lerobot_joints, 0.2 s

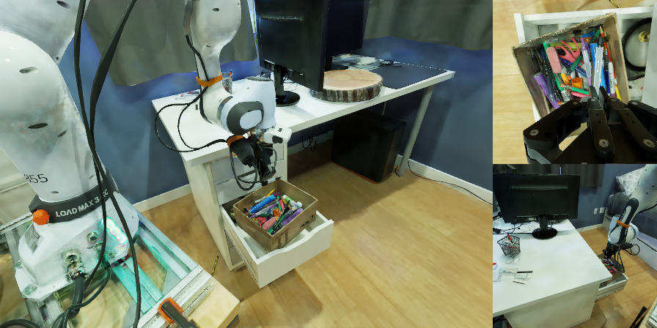R joints -6 40 -1 -135 3 175 15, 457 -67 -89, -2 -1 -100, 41 91 -1, 8. Camera -33 -487 432, 58 59 -57, 66 -74 -9
{"j1.pos": -6.1, "j2.pos": 40.4, "j3.pos": -1.5, "j4.pos": -134.8, "j5.pos": 2.6, "j6.pos": 174.6, "j7.pos": 15.4, "grip.pos": 9}

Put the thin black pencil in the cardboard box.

{"j1.pos": -9.7, "j2.pos": 49.3, "j3.pos": -0.1, "j4.pos": -129.3, "j5.pos": 0.2, "j6.pos": 178.9, "j7.pos": 10.9, "grip.pos": 0}
